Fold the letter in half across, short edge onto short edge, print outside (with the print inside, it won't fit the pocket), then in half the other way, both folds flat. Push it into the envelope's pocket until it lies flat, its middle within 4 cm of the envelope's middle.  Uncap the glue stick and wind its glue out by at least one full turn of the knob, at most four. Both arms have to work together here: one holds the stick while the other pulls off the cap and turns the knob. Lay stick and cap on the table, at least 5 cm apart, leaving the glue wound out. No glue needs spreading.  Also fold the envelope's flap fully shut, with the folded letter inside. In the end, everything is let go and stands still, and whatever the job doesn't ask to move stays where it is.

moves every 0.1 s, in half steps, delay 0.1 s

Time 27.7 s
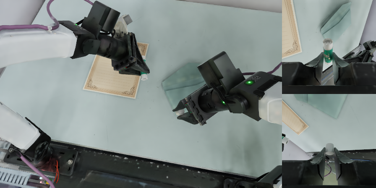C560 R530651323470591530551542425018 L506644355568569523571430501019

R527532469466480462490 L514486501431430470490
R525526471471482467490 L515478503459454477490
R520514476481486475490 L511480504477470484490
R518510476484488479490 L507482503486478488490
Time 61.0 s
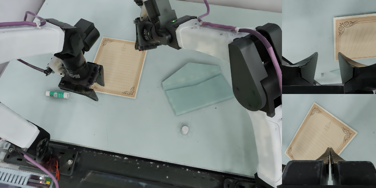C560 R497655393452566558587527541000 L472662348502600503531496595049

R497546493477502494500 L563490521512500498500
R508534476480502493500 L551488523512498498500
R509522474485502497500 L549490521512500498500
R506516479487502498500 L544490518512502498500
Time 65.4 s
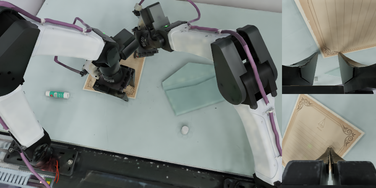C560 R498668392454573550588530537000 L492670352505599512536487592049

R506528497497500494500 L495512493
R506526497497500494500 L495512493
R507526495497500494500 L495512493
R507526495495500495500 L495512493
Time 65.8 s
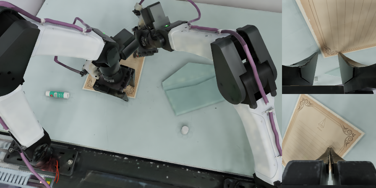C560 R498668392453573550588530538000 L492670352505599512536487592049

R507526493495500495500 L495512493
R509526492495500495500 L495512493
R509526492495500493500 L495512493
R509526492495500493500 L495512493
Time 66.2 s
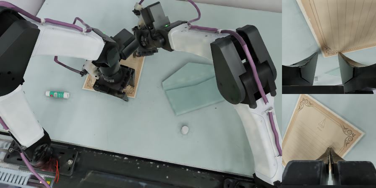C560 R497668392453572550587530538000 L492670352505599512536487592049

R508526490495500493500 L495512493
R510526490495502493500 L495512493
R510526490495502493500 L495512493
R510526490495502493500 L500512502
R510526490495502493500 L504512509
R510526490495502493500 L505512513
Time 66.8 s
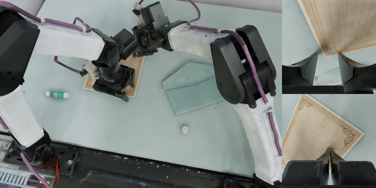C560 R497668393453572551587530538000 L492670352505599512536487592049

R510526490495502493500 L505512517
R510526490495502493500 L506512521
R510526490495502493500 L506512523
R510526490495502493500 L507512525
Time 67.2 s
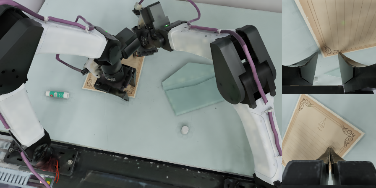C560 R497668393453572551587530538000 L493670352504599511537488592049

R510526490495502493500 L505510528
R510526490495502493500 L506510529
R510526490495502493500 L506508533
R510526490495502493500 L506504531
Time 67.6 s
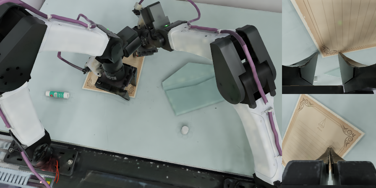C560 R497668393453572551587530538000 L493670353504600509538490592050

R510526490495502493500 L504500530506498499500
R510526490495502493500 L503496528506498499500
R510526490495502493500 L503490526506498499500
R510526490495502493500 L503480526506498499500
R510526490495502493500 L503472526506498499500
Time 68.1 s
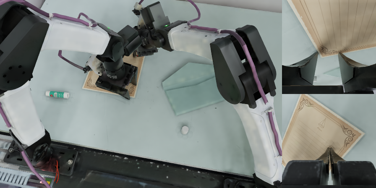C560 R497668393453572551587530538000 L493670354504600509538491592050

R510526490495502493500 L503458528506498499500
R510526490495502493500 L504444530
R510526490495502493500 L504434534506498497500
R510526488495502493500 L505426540506498497500
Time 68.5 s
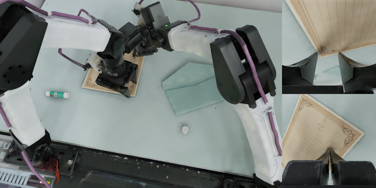C560 R497668393453572551587530538000 L494667355503600508538492592050

R510526488493500493500 L507418550507498495500
R512526486493500493500 L509410557509498494500
R511526484491500494500 L508426551509498494500
R510526480491500494500 L506446542509498494500
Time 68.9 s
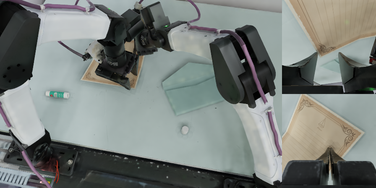C560 R497668394453571552587530538000 L495659359503600509538491592050

R510526480491500494500 L495470507517500495500
R510526480491500494500 L486482480529500493500
R510526480491500494500 L485482472542500486500
R511526482491500494500 L496470480552500476500
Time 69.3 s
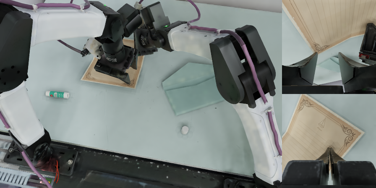C560 R497668394453571552587530538000 L493658359503599515537485592050

R511526482491500494500 L513464502559498467500
R511524482491500494500 L516470511560496464500
R511524482491500494500 L517476513558494463500
R511524482491500494500 L519472515560494462500
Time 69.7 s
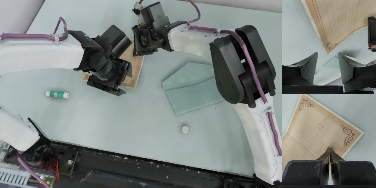C560 R497668394453571552587530538000 L490659352514591538536459584050

R511524482491500494500 L521466516560494460500
R511526482491500494500 L524460518561496458500
R511524482491500494500 L525454524548494465500
R511524482491500494500 L523452524546494465500
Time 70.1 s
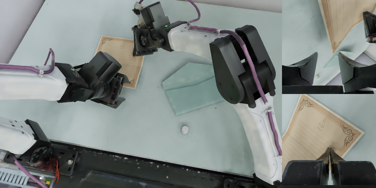C560 R497668394453571552587530538000 L489662348525579556530438573050

R511526482491500494500 L525450524545494467500
R511526482491500494500 L517458515543496468500
R511524482491500494500 L516458511541496470495
R511526482491500494500 L517452513542494466495
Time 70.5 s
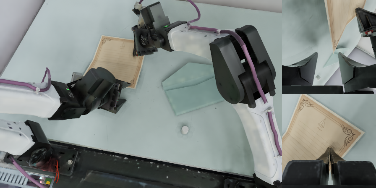C560 R497668394453571552587530538000 L490662348530569566525427564049

R511524482491500494500 L518450511544496465500
R511526482491500494500 L517452515535494471500
R511526482491500494500 L516452519526494477500
R511526482491500494500 L519446525520494478500
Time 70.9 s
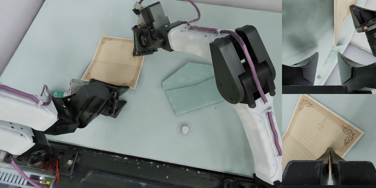C560 R497668394453571552587530538000 L490662347535557575519418553046

R511526482491500494500 L514456520515496483500
R511526482491500494500 L510468512510498488500
R511524482491500494500 L506478509507498493500
R511526482491500494500 L503484507505500495500
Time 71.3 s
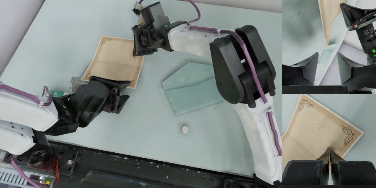C560 R497668394453571552587530538000 L492657349537550578512414549046

R511524482491500494500 L503488506
R511526482491500494500 L503490504
R511524482491500494500 L502496500
R511526482491500494500
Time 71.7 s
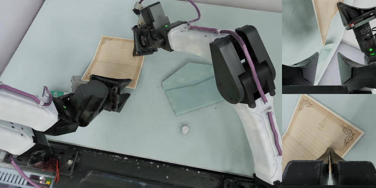C560 R497668394453571552587530538000 L492656349538548579511413548046

R511526482491500494500
R511524482491500494500
R511526482491500494500
R511524482491500494500
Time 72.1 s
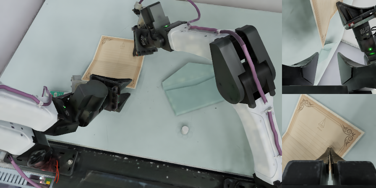C560 R497668394453571552587530538000 L492656349539547579511412547046

R511526482491500494500
R511526482491500494500
R511526482491500494504 L498518502504498499495
R511526482491500494500 L495532507508496499495
R511524482491500494500 L497540519510496498500
R511524482491500494500 L504522532511496494500
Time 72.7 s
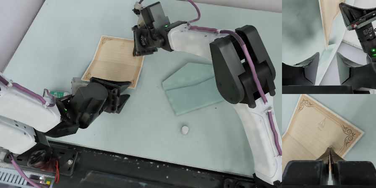C560 R497668394453571552587530538000 L491661349537549579514413548041

R511524482491500494500 L515480548515496485494
R510524480491500494500 L522464551515496485494
R508524478491500494500 L518458552512496488488
R508524478489500494500 L524460542508500490490
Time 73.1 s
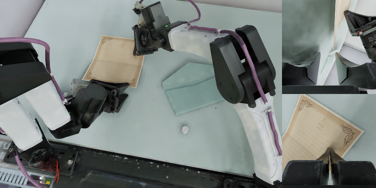C560 R498668395453571553588529538000 L490664354535546582511411545033

R504510487493500497500 L523470526505502493493
R499498496498500502500 L521478514503504495500
R497498496 L517490505502504500488
R499500494 L513496506500502500494
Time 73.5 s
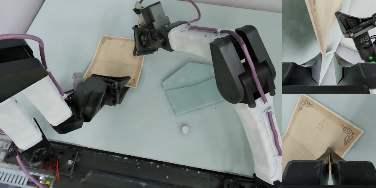C560 R498668395453571553588529538000 L491660357537543582509410543025

R497500493 L513496506500502500488
R497500493 L513494506500502500490
R497500493 L511496504500502500494
R497500493 L507498503500500500494
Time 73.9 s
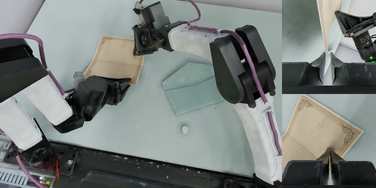C560 R498668395453571553588529538000 L492660357537543582510410543009

R497500493 L502498500500500500495
R497500493 L502498500500500500495
R497500493
R497500494
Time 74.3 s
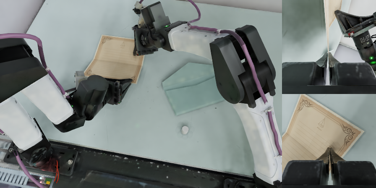C560 R498668395453571553588529538000 L493660358537543582510410543001

R497500494
R494490499500498502500
R488478502503498506500
R483464509508498509500
R481452516512498510500
R488422512510502521514
R495394507509506529510
R500368502509512537508
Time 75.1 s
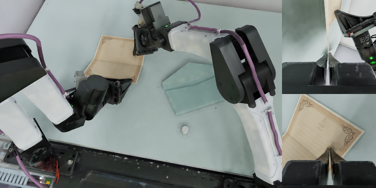C560 R497668394452570553587531538006 L493660358537543582510410543001

R515344505508516541505 L498488500504500499500
R505346515511514539506 L498488500
R489346527519508535506 L498488500
R475352529524504532500 L498494500
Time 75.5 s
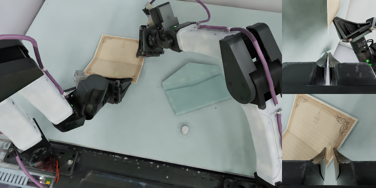C560 R503666391452571551588538529016 L493658358538542583509410542001

R468358526526500528500
R466358525528498527500
R467356529529498527500
R469360528529498525500
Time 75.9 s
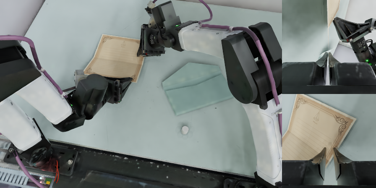C560 R503665391451571551587541527017 L493658358538542583509410542001

R485348527526504532500 L498484500504498499500
R499352525521508535500 L498472500506498499500
R516364519513512536507 L499462504510502498500
R532386520507516535507 L501462504510504498500
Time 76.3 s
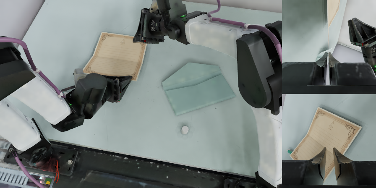C560 R500646393443559558582550530017 L493655358538539584508408540001

R538408517500518535505 L499474504508506500500
R537414513498516535507 L504480509506512501500
R535408512499516537507 L507478515506518499500
R530402511501514536505 L512478518508522499500
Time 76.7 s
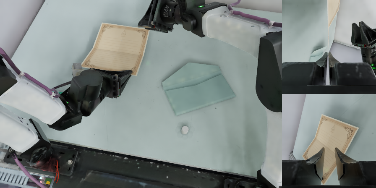C560 R506633396440550563575562522027 L493650360540534585507406534001

R533394512503516538508 L522468520509530494500
R535392514503516538507 L531458523512536490500
R533406512503516536505 L533460522512536490500
R539412513501518540507 L537460524514542489500
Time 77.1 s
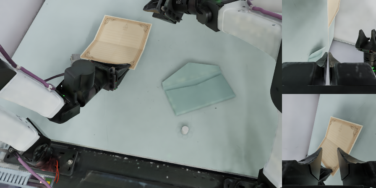C560 R511620397438540567565575515036 L492647365546532583509405531001

R545420514500520545507 L541460525516548487500
R552436515499522549512 L542454531518552486500
R554444518499522551508 L542448531519556484500
R555456520502524553512 L543444524521560484500
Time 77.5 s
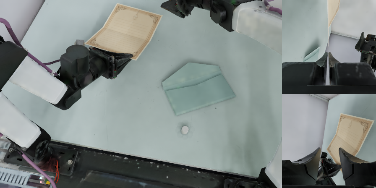C560 R518612398439531573550587505047 L495643372559526576510404526001

R553460521504524554507 L542446521521560484500
R552460519506524554512 L540452517520560486500
R554454518506524556507 L537454515520560486500
R540448517512518541505 L527466503514546489500
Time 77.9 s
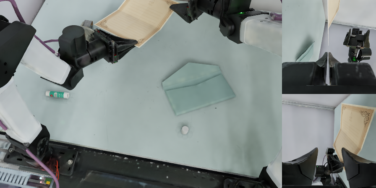C560 R527613400442520579525597494063 L500635381578515561507401515001

R539446515513518538507 L522472500513542492500
R537448513513518534507 L520478496511540492500
R541460513510518533505 L518478507511538492500
R535466514509518525500 L511486506509530494500
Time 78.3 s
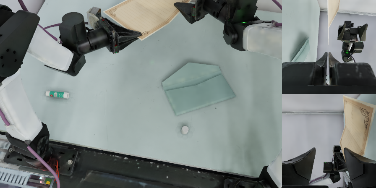C560 R531609401445511582510599494070 L502631383586509550505401509001

R527468511509514517500 L508492499507526495500
R518472509510510508500 L507492497506524497500
R514480508509508504500 L508492500506522497500
R513484506508508500500 L505490505507522497500
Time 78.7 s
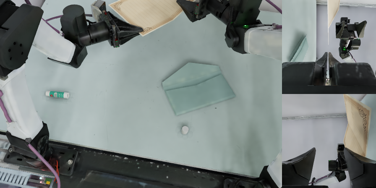C560 R533607402447506585501600494070 L504629385591505542504400505001

R513486506508508500500 L505496505506522497500
R511488506506506499500 L505500505504522497500
R509490504506504499500 L502504502502518498500
R507492503 L501506496500514498500
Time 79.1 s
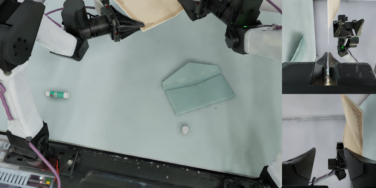C560 R534606403449504586500600496070 L505626387594502535502400501001

R502494502 L499508494498510498500
L499508494498508498500
L497506496498506498500
L497506496498506498500
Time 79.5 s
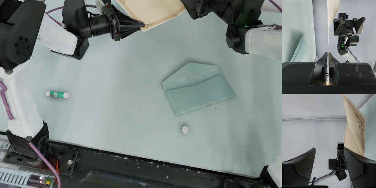C560 R535605403450502587500600497070 L505627387594502533502400501001

L498506498
hold
hold
L500496500
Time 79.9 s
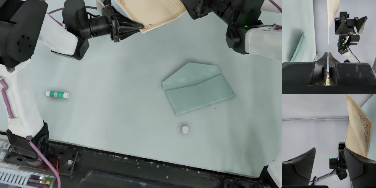C560 R535605403450502587500600497070 L505628386595502531502400502001

hold
hold
hold
hold
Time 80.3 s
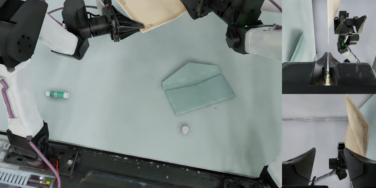C560 R535605403450502587500600497070 L505627386595502530501400502001

R498526498
R498554498
R498580498
R496602501
R490612502
R484612499494500499500
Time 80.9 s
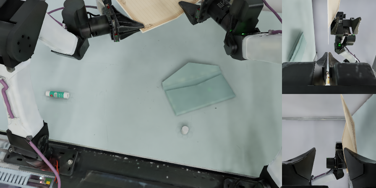C560 R535611402450501587500600499070 L505627386595502530501400502001

R476592492
R465572486
R467554488
R463548487498500500494
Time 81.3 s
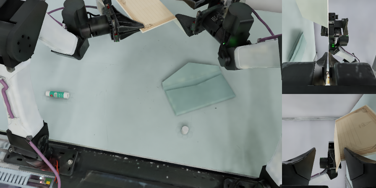C560 R533621401450501587500600499070 L505627386595502530501400502001

R468546490496502501494
R467548488494502499491
R470546489494500499495
R469546487492498500488
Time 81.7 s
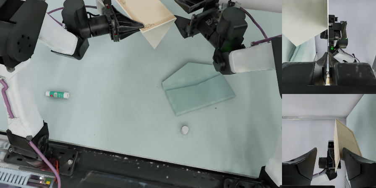C560 R529622399451500587500600500060 L505627386595502530501400502001

R472542489492498500490
R473542489492498500493
R473540489494498499500
R473538489494500499500
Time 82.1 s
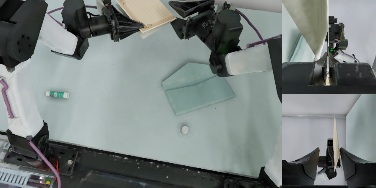C560 R527622398450500587501600500051 L505627386595502530501400502001

R478536490494500499500
R482536493494500499494
R489534496494500499494
R494534499494502499488
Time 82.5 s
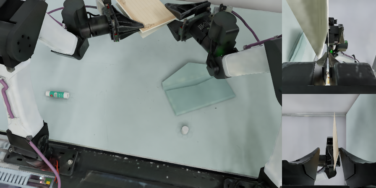C560 R524623396450500586501600500047 L505627386595502530501400502001

R494532499494502499488
R494534499494502499488
R494530499494500501488
R494528499494500501488
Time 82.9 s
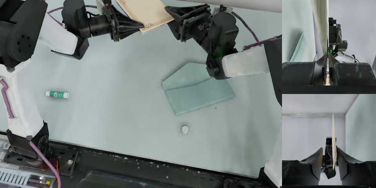C560 R524624396451501587501600499030 L505627386595501530501400501001

R494524499496498501488
R496516499496500501488
R498510498496500501489
R500504500498500502491
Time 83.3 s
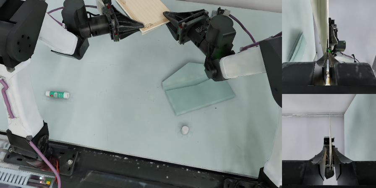C560 R524627396450502587501600498015 L505627386595501530501400501001

R500502500498500502493
R500502500498500500495
hold
hold
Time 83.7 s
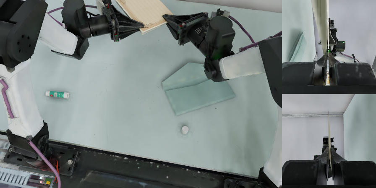C560 R523627396450503587501600497003 L505627386595501530501400501001

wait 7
L500498500500500500510
L500496500500500500510
L493494495500500500508
R500492500 L486494490
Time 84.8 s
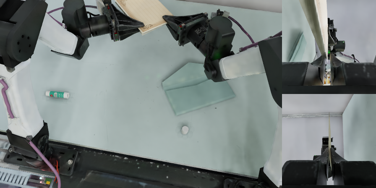C560 R523628396450504587502600496003 L505627386595502530501400502009

R500490500 L470494481
R500490500 L454494470
R504486501 L441506487502484500512
R511484504507502503500 L434518504504470499512
